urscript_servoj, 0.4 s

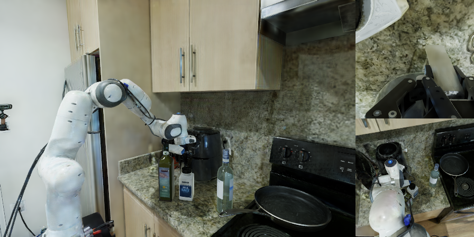R joints 11 19 -6 -114 4 140 -10, 633 58 113, 10 2 -99, -18 98 0, 32. Camera -33 -740 562, 61 78 -13, 79 -62 -1
servoj([0.1940, 0.3252, -0.1110, -1.9972, 0.0750, 2.4463, -0.1661])
rq_move(162)

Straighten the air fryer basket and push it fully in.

servoj([0.2348, 0.3227, -0.1170, -1.9929, 0.0471, 2.4649, -0.0353])
rq_move(255)
